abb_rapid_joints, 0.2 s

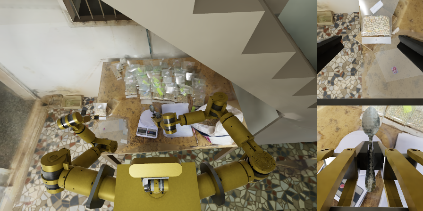R joints -11 94 2 -83 38 87 83, 466 9 123, 62 24 -75, 35 -94 -1, 7. L joints 38 100 -103 -122 31 135 22, 467 480 136, 53 -2 -85, -4 -100 0, 89. Camera -98 -10 1268, 49 -1 -87, -3 -100 -1
T_ROB_R: MoveAbsJ [-11.1,94.4,2.2,-83.5,37.8,86.8,82.8], vmax, fine, tool0;
T_ROB_R: g_MoveTo 7.1;
T_ROB_L: MoveAbsJ [38.3,100.1,-102.7,-121.9,31.4,135.0,21.9], vmax, fine, tool0;
T_ROB_L: g_MoveTo 89.5;

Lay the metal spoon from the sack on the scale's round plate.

T_ROB_R: MoveAbsJ [-15.4,97.8,2.0,-76.2,33.5,82.6,79.8], vmax, fine, tool0;
T_ROB_R: g_MoveTo 0.0;
T_ROB_L: g_MoveTo 91.0;
